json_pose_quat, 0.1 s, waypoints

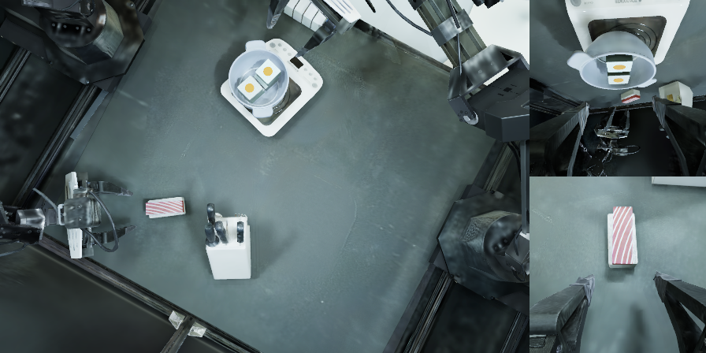R 284 -209 58, -40 58 -71, 82 57 0, 58. L -131 -80 162, 57 -21 -80, 31 95 -3, 62. Camera 152 27 778, -8 -4 -100, -47 88 0
{"right": {"position": [0.284, -0.209, 0.058], "rotation": [0.335, -0.428, -0.821, -0.176], "gripper": 0.058}, "left": {"position": [-0.131, -0.080, 0.162], "rotation": [0.314, 0.145, 0.936, -0.062], "gripper": 0.062}}

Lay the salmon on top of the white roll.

{"right": {"position": [0.272, -0.189, 0.036], "rotation": [0.336, -0.427, -0.821, -0.175]}, "left": {"position": [-0.131, -0.080, 0.163], "rotation": [0.313, 0.144, 0.937, -0.062], "gripper": 0.063}}
